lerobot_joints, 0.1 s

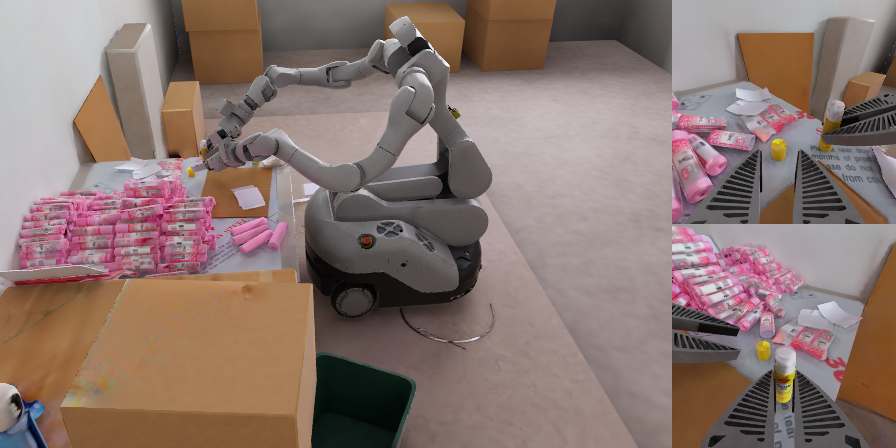R joints -19 -53 -29 -102 56 -48 6, 698 -179 48, 70 42 -57, 52 -85 0, 23. L joints 15 20 34 -94 -32 51 -9, 708 -70 56, 64 -59 -49, -67 -74 1, 45. Base. Camera 431 1846 1084, -9 -82 -56, -99 11 0
{"right_j1.pos": -19.2, "right_j2.pos": -52.8, "right_j3.pos": -28.7, "right_j4.pos": -101.5, "right_j5.pos": 56.3, "right_j6.pos": -47.5, "right_j7.pos": 6.2, "right_grip.pos": 19, "left_j1.pos": 14.9, "left_j2.pos": 19.7, "left_j3.pos": 33.8, "left_j4.pos": -93.6, "left_j5.pos": -31.8, "left_j6.pos": 50.9, "left_j7.pos": -9.2, "left_grip.pos": 38, "forward.pos": 0.0, "left.pos": 0.0, "turn_left.pos": 0.0}

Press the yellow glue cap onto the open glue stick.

{"right_j1.pos": -19.3, "right_j2.pos": -52.8, "right_j3.pos": -28.8, "right_j4.pos": -101.5, "right_j5.pos": 56.2, "right_j6.pos": -47.4, "right_j7.pos": 6.2, "right_grip.pos": 0, "left_j1.pos": 14.6, "left_j2.pos": 19.5, "left_j3.pos": 34.0, "left_j4.pos": -92.9, "left_j5.pos": -31.7, "left_j6.pos": 50.7, "left_j7.pos": -9.2, "left_grip.pos": 39, "forward.pos": -0.1, "left.pos": 0.0, "turn_left.pos": 0.0}
